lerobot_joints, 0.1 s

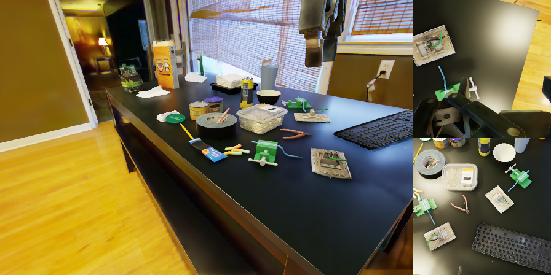R joints 11 -25 12 -153 9 123 7, 321 152 278, -12 1 -99, -18 98 3, 87. Camera 165 514 327, 71 -54 -45, -62 -78 -5
{"j1.pos": 11.3, "j2.pos": -25.3, "j3.pos": 12.3, "j4.pos": -153.2, "j5.pos": 8.7, "j6.pos": 122.6, "j7.pos": 7.0, "grip.pos": 99}

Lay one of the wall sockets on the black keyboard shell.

{"j1.pos": 4.6, "j2.pos": -25.6, "j3.pos": 11.2, "j4.pos": -162.1, "j5.pos": 9.8, "j6.pos": 133.9, "j7.pos": 19.4, "grip.pos": 98}
